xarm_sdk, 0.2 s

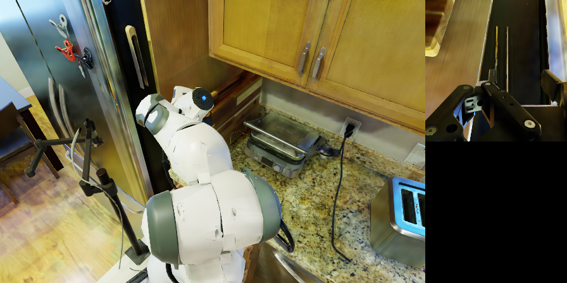R 301 421 362, 11 68 -72, -99 4 -11, 53. Camera -203 -220 1051, 55 45 -70, 62 -78 -1
arm.set_servo_cartesian([301.3, 420.5, 362.1, -171.4, 43.2, -86.6])
arm.set_gripper_position(525)

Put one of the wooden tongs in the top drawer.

arm.set_servo_cartesian([308.3, 446.3, 426.3, -177.1, 63.8, -86.7])
arm.set_gripper_position(529)
